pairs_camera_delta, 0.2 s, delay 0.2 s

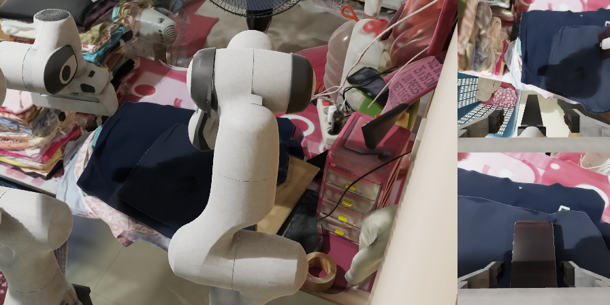R 23 -23 1590, -1 53 85, 100 -3 3, 71. L -357 -81 1358, 1 71 71, 98 13 -15, 78. Camera 1228, 0 -70 -72

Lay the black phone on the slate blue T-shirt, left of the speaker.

R: position x=+39 y=-31 z=-50 rotation rx=-1.6 ry=+4.8 rz=+5.1 grip=-1
